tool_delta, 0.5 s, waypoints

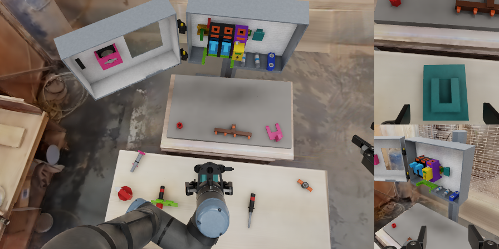R 371 553 182, -49 41 77, 85 1 53, 54. L 42 909 132, 1 92 40, 100 -1 -1, 87. Camera 1769, -3 94 35, 100 3 0

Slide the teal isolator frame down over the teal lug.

R500500500500500500499 L500501569501500500501
